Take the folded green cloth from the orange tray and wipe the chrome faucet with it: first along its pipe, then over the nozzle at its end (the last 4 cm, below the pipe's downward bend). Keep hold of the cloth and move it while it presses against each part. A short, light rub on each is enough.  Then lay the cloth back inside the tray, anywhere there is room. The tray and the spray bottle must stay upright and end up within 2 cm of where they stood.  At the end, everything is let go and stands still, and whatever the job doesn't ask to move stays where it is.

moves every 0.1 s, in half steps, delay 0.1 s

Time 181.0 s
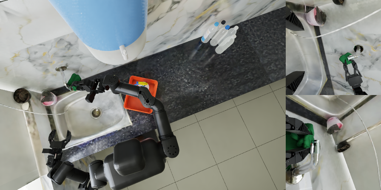C580 R378761308405530504474411537032e516730278 L358778235502526597600500498095e418799134

R494484498
R491470505e494508498
R491462507e493508497
R494476498499500506490
R498496488
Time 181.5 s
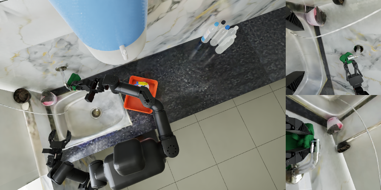C580 R378760309405531504473411537032e515732278 L358778235502526597600500498095e418799134

R499500487
R500508485
R501512483
R502514481
R502512481
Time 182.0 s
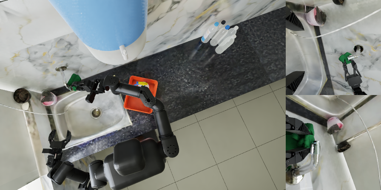C580 R378762308405530505474411537032e517733278 L358778235502526597600500498095e418799134

R500510480
R500510480
R499510482e506518502
R499506482e504520502
R498500488
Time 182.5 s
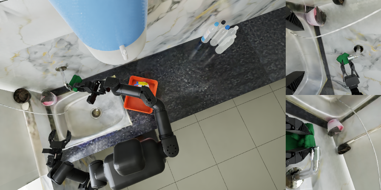C580 R379765306405530505474411536032e518734279 L358778235502526597600500498095e418799134

R500492496
R503494499
R504494502
R504496506
R504496511
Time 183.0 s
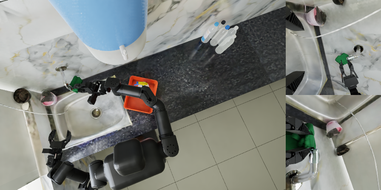C580 R380766305405530503473411536032e519736279 L358778235502526597600500498095e418799134

R506496516
R507496518
R508496521
R510496522
R510496522
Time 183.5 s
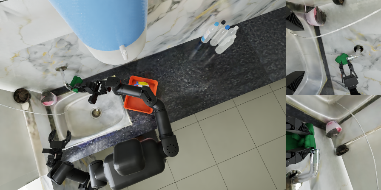C580 R380767306405530502473411536032e519737279 L358778235502526597600500498095e418799134

R509498519e506514501
R506496516e504514500
R504494515
R503494512
R503496512
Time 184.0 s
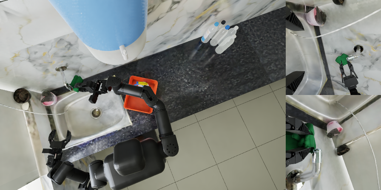C580 R381767307405530502473411536032e520738279 L358778235502526597600500498095e418799134

R505496513
R504496511
R501498507
hold
hold
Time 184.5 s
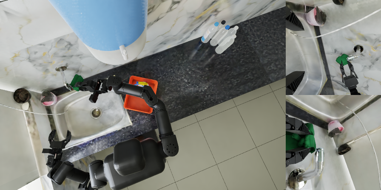C580 R382766309404529504474411536032e520738279 L358778235502526597600500498095e418799134

hold
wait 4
R501494503497500501490e502498501
R508482508495504502490e511492505
R516466518492510503490e525484509
R526448525489514506490e537474514
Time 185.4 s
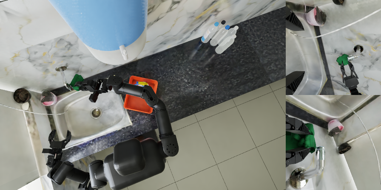C580 R382765310404529505476411539032e522737280 L358778235502526597600500498095e418799134

R535436524484516506490e546466514
R547434523481518505490e557460514
R558432517479520504490e566456513
R569440508478520501490e575452509
R579450493477520499490e579452504
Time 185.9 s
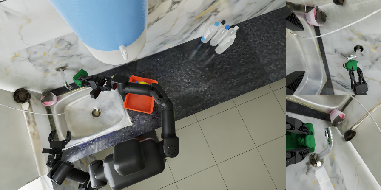C580 R394751316405527517487419558032e535729283 L358778235502526597600500498095e418799134

R590466478475518493490e586452498
R599482462477516488490e588452493
R609498449479516482490e589456486
R618514434481514479490e589460480
R624528421484510476490e587464475
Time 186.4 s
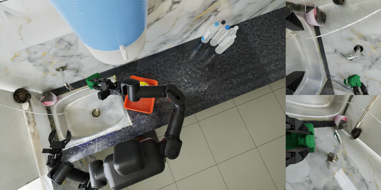C580 R419747310413541526492436576032e556718281 L358778235502526597600500498095e418799134

R628540416488508473490e583470470
R629548414489506469490e576476470
R628552416494504469490e568482469
R620550424497504472490e562488468
R607548433498504475490e551492472
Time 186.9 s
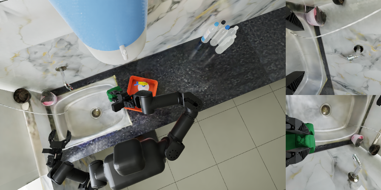C580 R452760290428565526483448583032e575712274 L358778235502526597600500498095e418799134

R590540448501502478490e541494476
R569530462501500483490e530496480
R543516477500500489490e518498488
R517506490e507500494
R503500497
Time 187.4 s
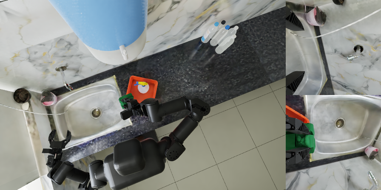C580 R469768280439575527477451584032e584711270 L358778235502526597600500498095e418799134

hold
hold
hold
hold
hold
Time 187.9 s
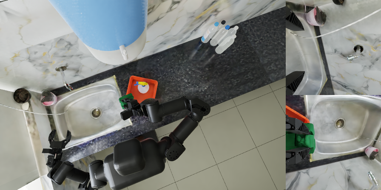C580 R470768280439575527477451584032e583711270 L358778235502526597600500498095e418799134

hold
R504510506496504498490e497502503
R512534523486516492490e484504511
R526566542473530482490e466506522
R539594550464542473490e450512530
R553610545458548466490e442518534
R561614531456548461490e435522533
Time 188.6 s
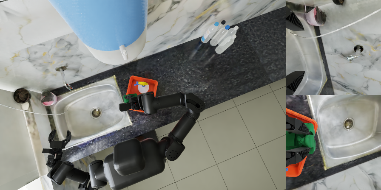C580 R476781287457587523492471595032e576712274 L358778235502526597600500498095e418799134

R561604516460542461490e434524530
R555586504466534463490e441524525
R545564498473526471490e453522519
R527540499484516482490e472516510
R513518501494508493490e489508504
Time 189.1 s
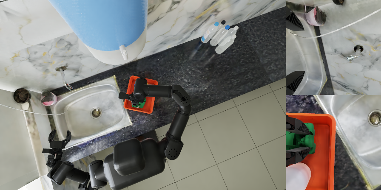C580 R489802288489599503517499598032e563717280 L358778235502526597600500498095e418799134

R504506502
hold
hold
hold
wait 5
R500508500
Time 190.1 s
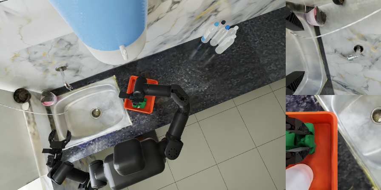C580 R490803289491600502520500598032e562718280 L358778235502526597600500498095e418799134

R500514500
R501516498
R501514498e496486498
R501512498e494482498
R502510501
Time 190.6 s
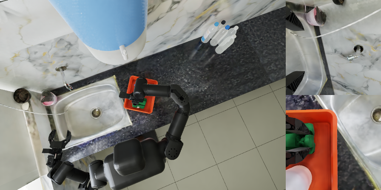C580 R489807289491600501520501598032e562718280 L358778235502526597600500498095e418799134

R501510498
R499510497
R501512498
R501512498e494488499
R502508496498498499524e494484498
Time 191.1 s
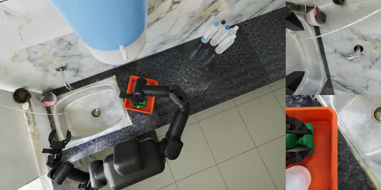C580 R489809289491600502520500598032e561718280 L358778235502526597600500498095e418799134

R503500499501498498524
R500498500501500498521
R498498499500498500509
hold
hold
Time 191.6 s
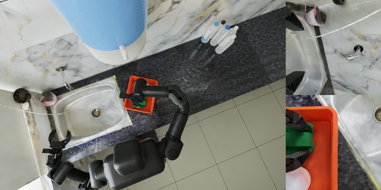C580 R490810289491600501520500598054e561716280 L358778235502526597600500498095e418799134

hold
hold
R501488498
R501476498
R497480501
R497492503
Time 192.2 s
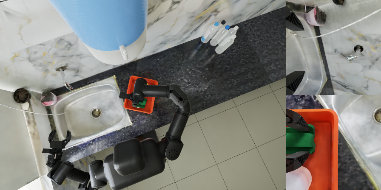C580 R490807288491600501519501598054e561714280 L358778235502526597600500498095e418799134

hold
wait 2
R505468498507502503500e519480491
R522408484519504511500e565448467
R538366468530504517500e599432443
R534390467524502515500e585448445
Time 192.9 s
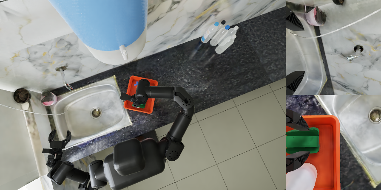C580 R493795286487599510522493597054e567709276 L358778235502526597600500498095e418799134

R517450481513498506500e539476471
R506490496
hold
hold
hold
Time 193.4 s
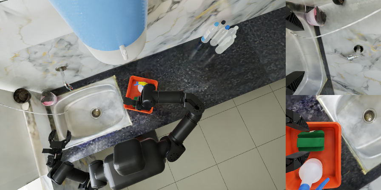C580 R496785282482597518522486597054e577703270 L358778235502526597600500498095e418799134

hold
hold
hold
hold
hold
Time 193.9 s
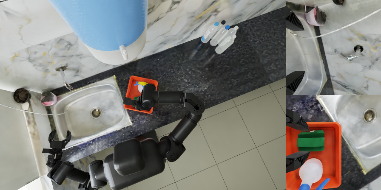C580 R496785282483597518522486597054e577703270 L358778235502526597600500498095e418799134

hold
hold
hold
hold
hold
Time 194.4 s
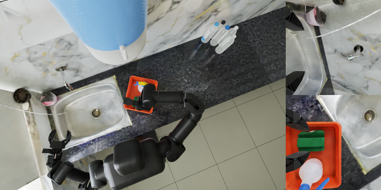C580 R496785282483597518522486597054e577703270 L358778235502526597600500498095e418799134

done
